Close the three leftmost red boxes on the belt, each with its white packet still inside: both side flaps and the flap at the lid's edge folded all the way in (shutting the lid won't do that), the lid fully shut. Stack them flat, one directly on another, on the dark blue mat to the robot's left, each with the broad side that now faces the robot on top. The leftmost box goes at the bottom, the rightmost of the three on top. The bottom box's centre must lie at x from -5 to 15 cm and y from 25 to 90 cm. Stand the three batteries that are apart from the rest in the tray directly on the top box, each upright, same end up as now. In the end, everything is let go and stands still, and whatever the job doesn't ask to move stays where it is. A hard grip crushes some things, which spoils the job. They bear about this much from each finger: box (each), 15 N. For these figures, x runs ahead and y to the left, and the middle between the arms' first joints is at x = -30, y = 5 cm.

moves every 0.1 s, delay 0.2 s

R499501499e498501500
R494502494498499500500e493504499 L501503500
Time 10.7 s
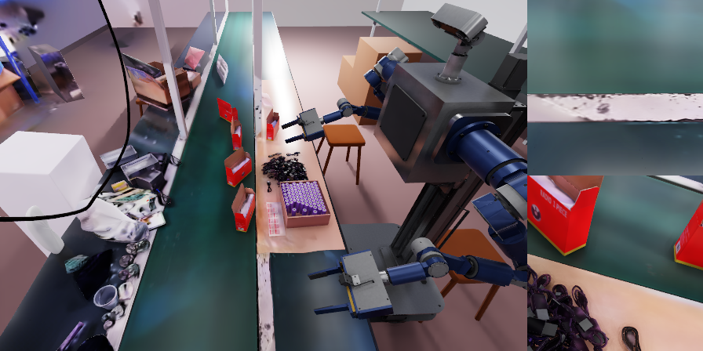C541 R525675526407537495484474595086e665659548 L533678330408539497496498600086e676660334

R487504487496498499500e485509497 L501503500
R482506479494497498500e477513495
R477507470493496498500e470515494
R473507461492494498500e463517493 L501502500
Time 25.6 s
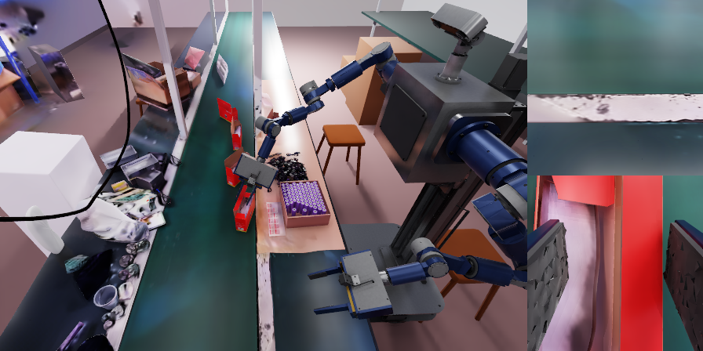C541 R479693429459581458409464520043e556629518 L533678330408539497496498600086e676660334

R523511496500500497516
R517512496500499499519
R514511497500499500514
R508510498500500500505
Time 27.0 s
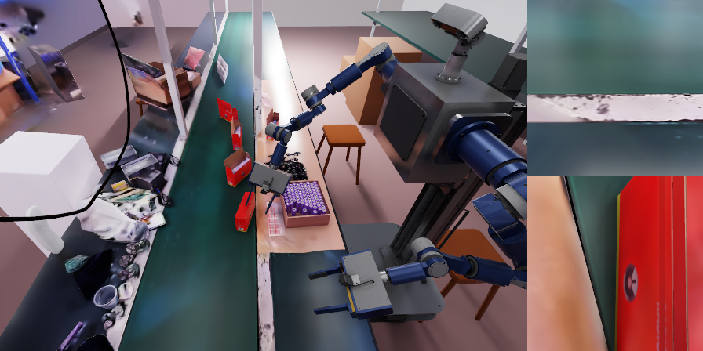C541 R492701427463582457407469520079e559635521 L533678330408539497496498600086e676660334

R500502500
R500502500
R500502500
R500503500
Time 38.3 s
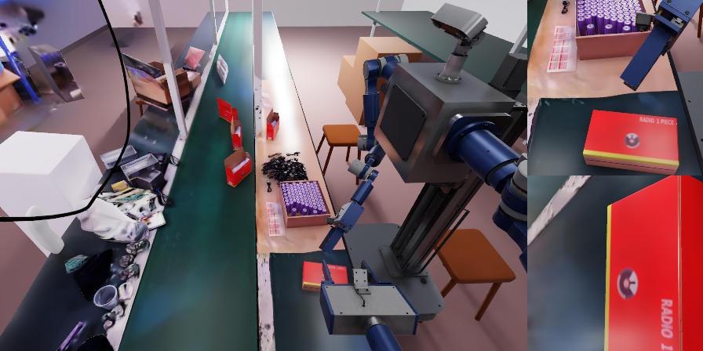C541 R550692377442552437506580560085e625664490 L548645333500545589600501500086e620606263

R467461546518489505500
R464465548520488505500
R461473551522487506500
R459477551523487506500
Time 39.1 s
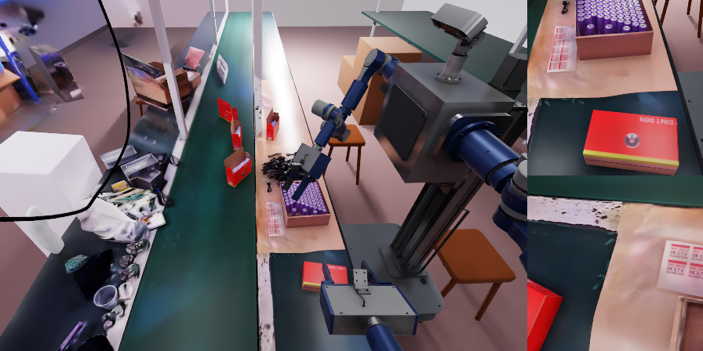C541 R520667418451576458469530590085e582654500 L548645333500545589600501500086e620606263

R457501557526486506500
R458505557526486506500
R458510557525486506500
R460513557524486506500
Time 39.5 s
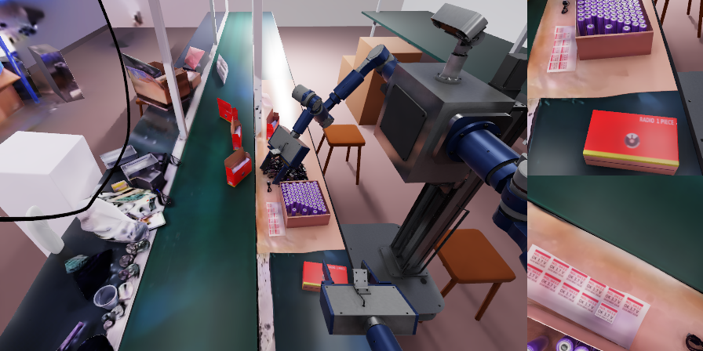C541 R502666441450584479448491585085e565642511 L548645333500545589600501500086e620606263

R462519556523488506500
R463524555522489505500
R469528547519490504500
R475529540516491504500
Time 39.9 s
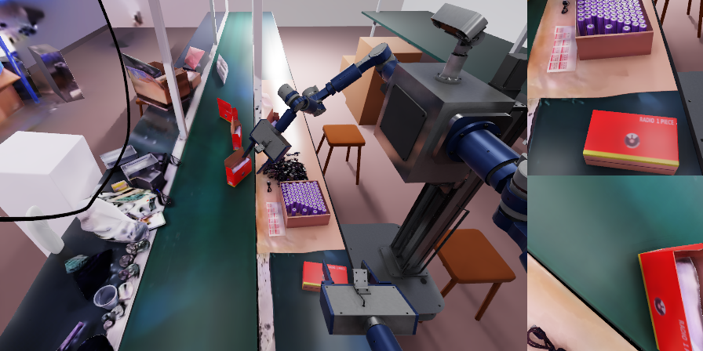C541 R485673464445583498435459564085e559636524 L548645333500545589600501500086e620606263

R486523525511493503500
R493516515506496502500
R498508506503498501500
R501503501
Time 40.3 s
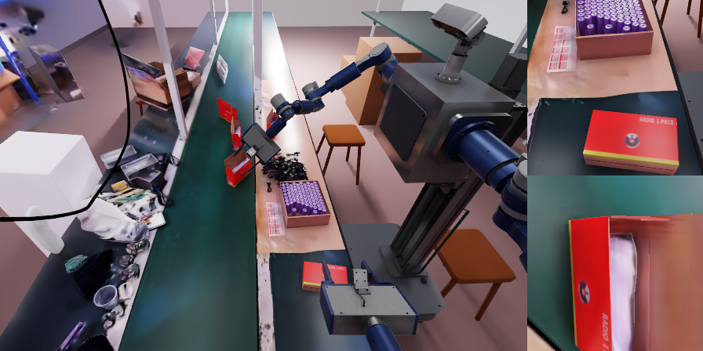C541 R475683478440580508432444546085e559636531 L548645333500545589600501500086e620606263

hold
hold
hold
R494499500499500499486
R488498501497499499486
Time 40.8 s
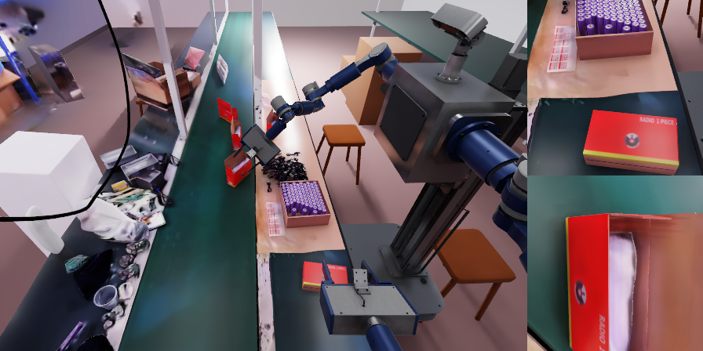C541 R475685479439579508431443545085e560636532 L548645333500545589600501500086e620606263

R474495501496498499494
R462493503496498499500
R454494504495498499500
R450498504495498499500
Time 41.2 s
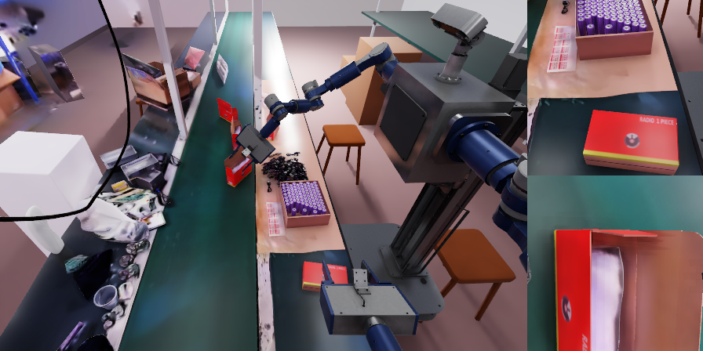C541 R467684480441581504429446545072e558633531 L548645333500545589600501500086e620606263

R460506506496499499500
R472512506496499499500
R487516504
R498517500
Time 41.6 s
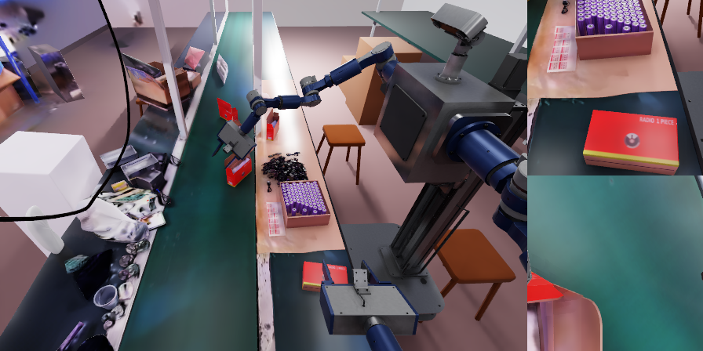C541 R449685483442581498427449546072e553626526 L548645333500545589600501500086e620606263

R502513501
R503511505
R505506508
R507503511
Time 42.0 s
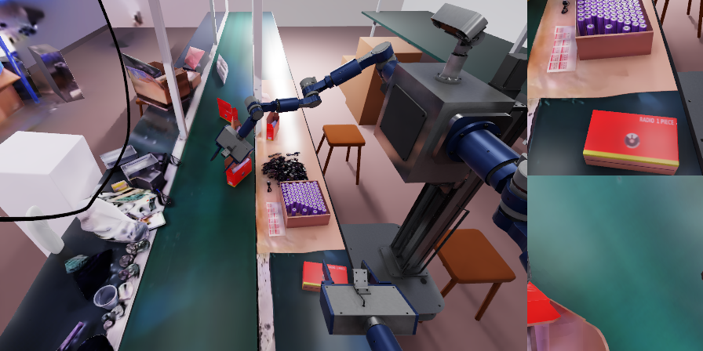C541 R448691483442582496427450547072e554627525 L548645333500545589600501500086e620606263

R508503513
R509504513
R505503508
R501502503
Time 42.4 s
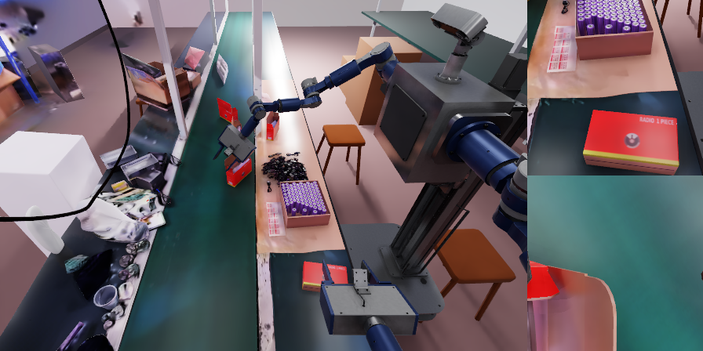C541 R450692488442581496427450547072e555629530 L548645333500545589600501500086e620606263

hold
hold
R501501500
R501503500
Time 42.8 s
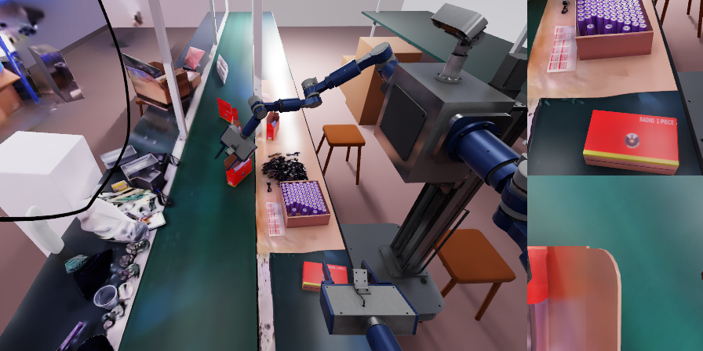C541 R451693489442581496427450547072e556631532 L548645333500545589600501500086e620606263

R500504500
R500503500
R500502500
R500502500
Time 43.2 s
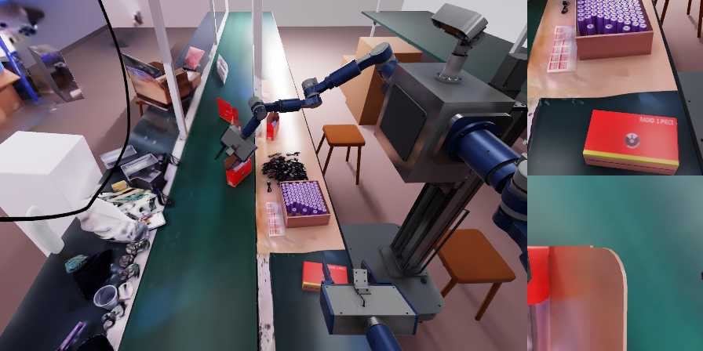C541 R451694489442581496427450547072e556631532 L548645333500545589600501500086e620606263

R500502499
R500503499
R500502500
R500502500
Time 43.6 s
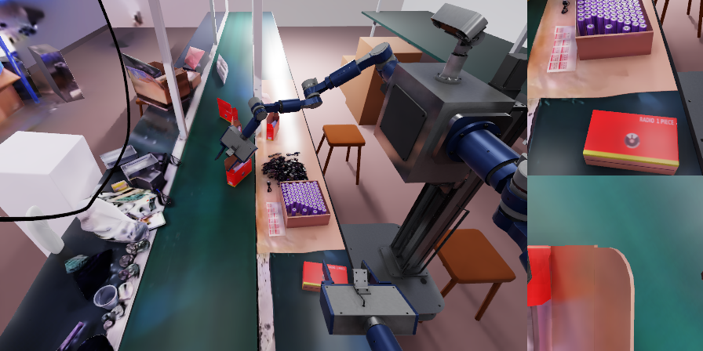C541 R451695489442581496427450547072e556631532 L548645333500545589600501500086e620606263

R500500500
hold
hold
hold
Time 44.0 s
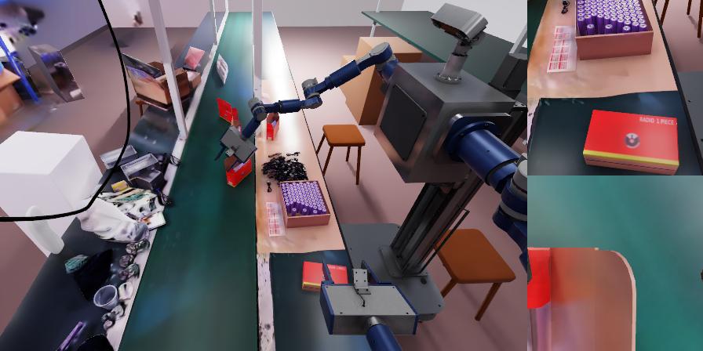C541 R451695489442581496427450547072e556631531 L548645333500545589600501500086e620606263

R501495502501501498500
R502488503501501496500
R510481516501501495500
R518477530502502495500
R525484544502503494500
R530490548502503494500
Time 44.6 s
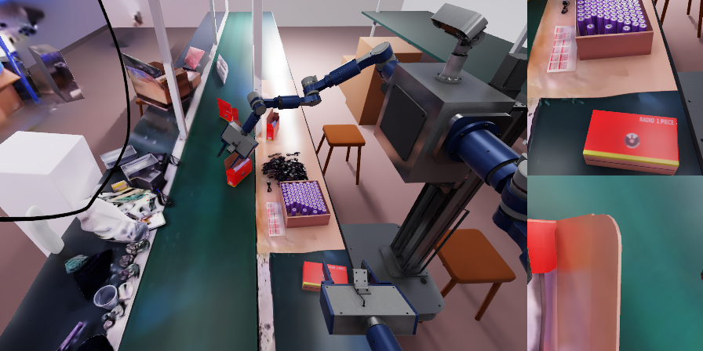C541 R455690494447585498425454547072e556628535 L548645333500545589600501500086e620606263

R532497552502503493500
R531501551502502494500
R527503545502502495500
R523504537502502495500
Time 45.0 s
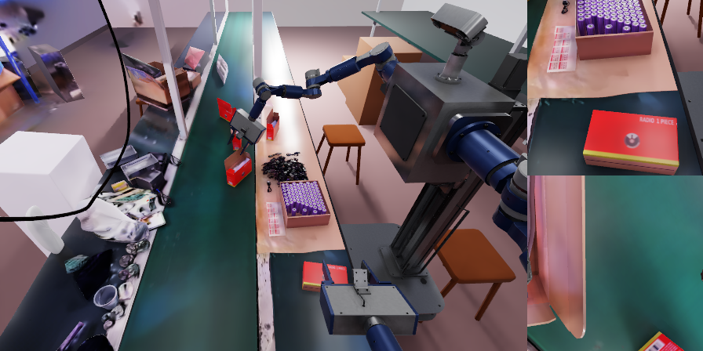C541 R467686513455589503423460549072e560628550 L548645333500545589600501500086e620606263

R512510519
R503515506
R498514497
R497510495
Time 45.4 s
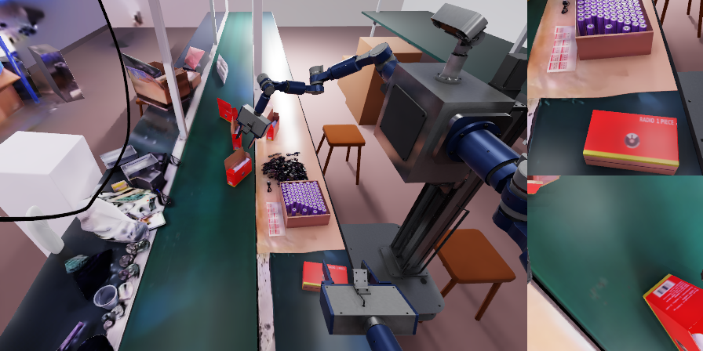C541 R474689526460592506422463550072e564628560 L548645333500545589600501500086e620606263

R494505490
R492502487
R490501484
R490502484
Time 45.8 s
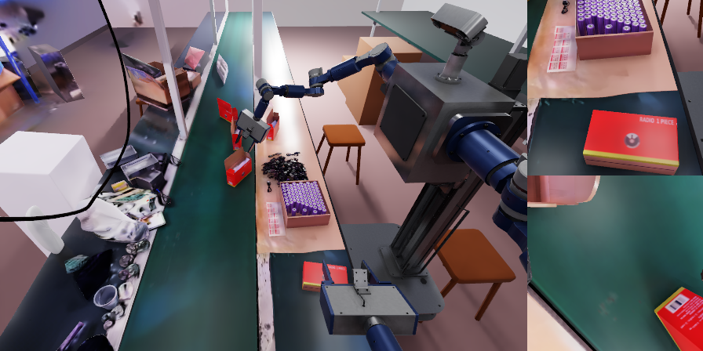C541 R473693523461592506422463550072e563629556 L548645333500545589600501500086e620606263

R490502483
R489503483
R493501489
R498500496
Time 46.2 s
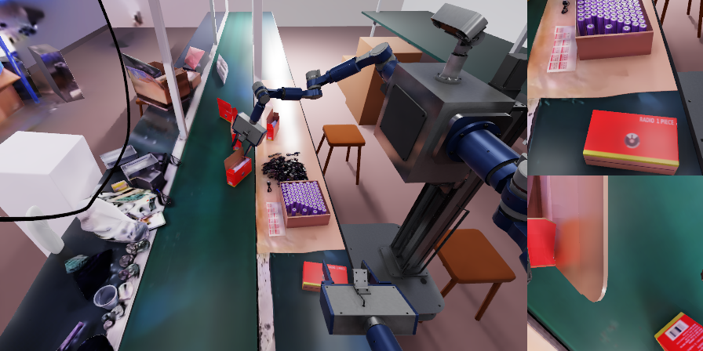C541 R468694516461592506422463550072e560629550 L548645333500545589600501500086e620606263

hold
hold
hold
R500501500
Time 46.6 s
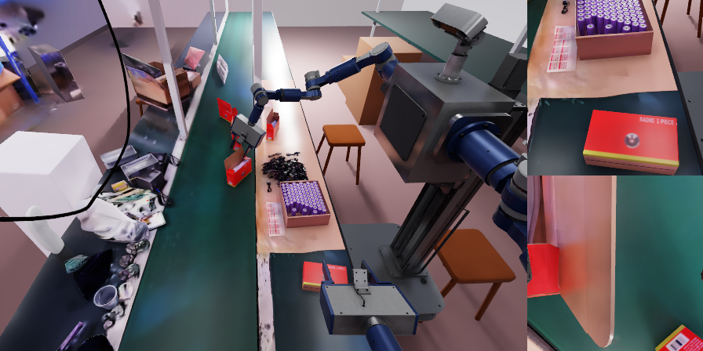C541 R467694514460592505422463550072e559629547 L548645333500545589600501500086e620606263

R500503500
R500504500
R500504500
R500503500
R500502500
R500502500
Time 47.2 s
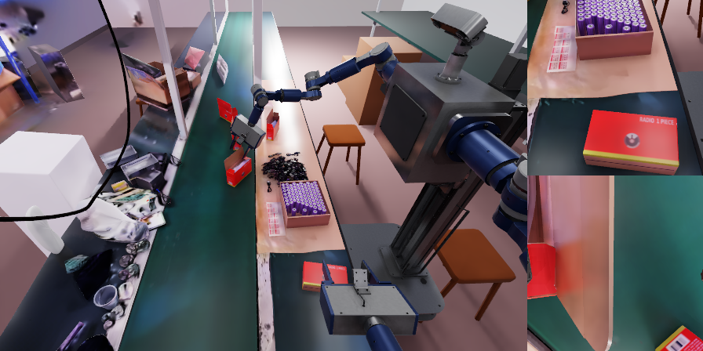C541 R467695514460592505422463550072e559629547 L548645333500545589600501500086e620606263

R500503500
R500503500
R501502500
R500502500
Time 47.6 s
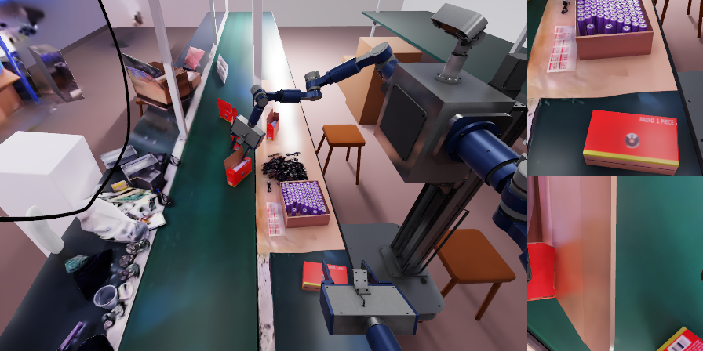C541 R467696515460592505422463550072e559629547 L548645333500545589600501500086e620606263

R500503500
R500502500
R500500500
hold
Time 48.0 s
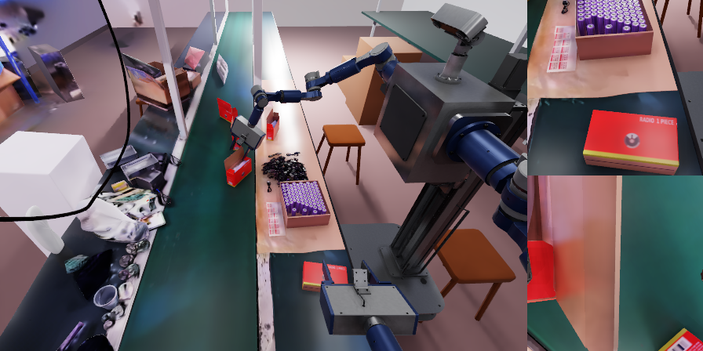C541 R467697515460592505421463550072e559630547 L548645333500545589600501500086e620606263

hold
R501499500
R501498500
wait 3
R498495495498499500486
